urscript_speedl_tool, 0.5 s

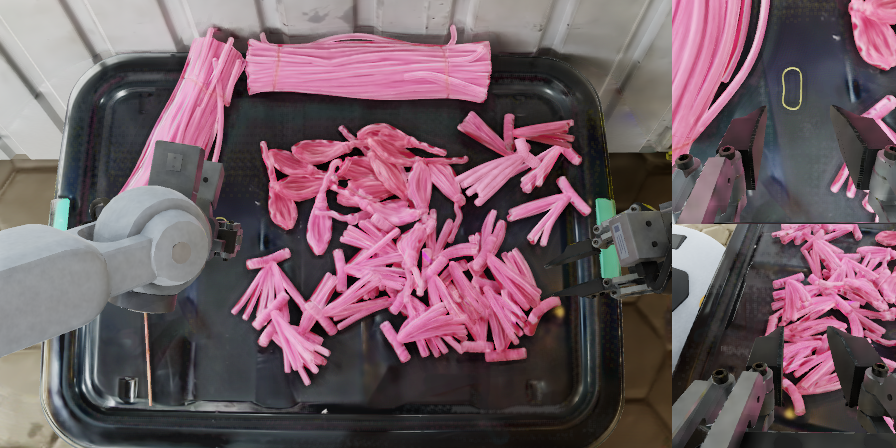R 232 998 252, -75 64 -13, -17 0 98, 30. L -144 1085 329, 6 95 32, 99 0 -17, 44. Camera 1150, 0 95 30, 100 0 0

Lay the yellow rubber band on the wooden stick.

speedl(in_tool([0.000, 0.000, 0.000, 0.00, 0.00, 0.00]), a=5) # right
rq_move(178) # right
speedl(in_tool([0.005, 0.003, 0.028, -0.01, 0.04, 0.04]), a=5) # left
rq_move(140) # left
